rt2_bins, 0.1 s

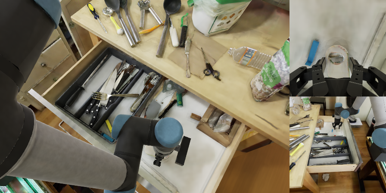R 391 -417 66, 0 0 -100, -95 -33 0, 48. Camera 241 -459 833, 35 29 -89, 65 -76 0

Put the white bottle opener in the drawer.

0 128 128 124 128 128 128 232
